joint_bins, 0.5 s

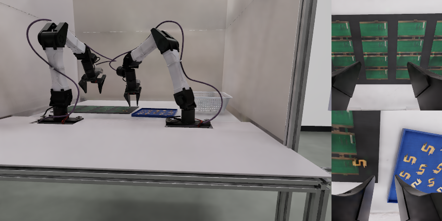R joints 57 112 84 -50 20 51, 238 7 53, 38 -2 -92, 7 -100 5, 38. L joints -3 83 63 -38 -1 -1, 334 289 118, 52 -1 -86, -2 -100 0, 94. Camera -890 -273 226, 98 8 -18, 8 -100 0

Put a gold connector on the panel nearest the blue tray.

105 77 68 151 111 77 102 128 128 128 128 128 128 255
